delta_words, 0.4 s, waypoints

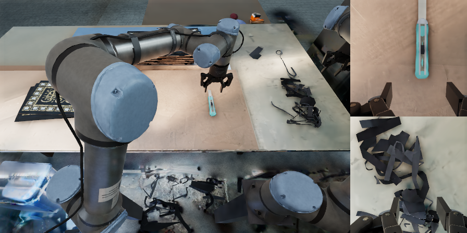R 753 569 647, -1 100 0, 89 0 -45, 50. L 177 606 568, 0 100 -1, 100 0 -2, 70. Camera 763, -1 82 57, 100 1 0

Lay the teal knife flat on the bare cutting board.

R right 0 tipaway 0 open 1 L up 2 tipaway 0 close 1
